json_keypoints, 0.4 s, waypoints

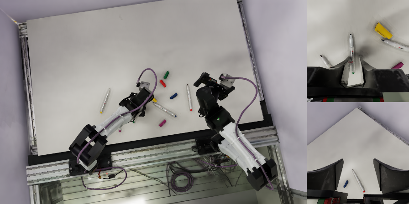R 280 -299 193, 82 -45 -35, -54 -82 -20, 85. L 228 44 16, 30 -12 -95, -36 -93 0, 27. Camera 15 5 1390, 17 -3 -99, -16 -99 0
{"right": {"points": [181.4, -244.4, 235.7, 307.9, -255.6, 203.9, 251.5, -341.4, 182.7]}, "left": {"points": [191.5, 57.9, 129.8, 219.0, 22.0, 16.2, 236.0, 66.1, 16.2]}}

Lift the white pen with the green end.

{"right": {"points": [181.4, -244.4, 235.7, 307.9, -255.7, 204.0, 251.5, -341.4, 182.8]}, "left": {"points": [191.5, 64.3, 117.9, 224.6, 40.9, 4.5, 232.0, 59.4, 4.6]}}
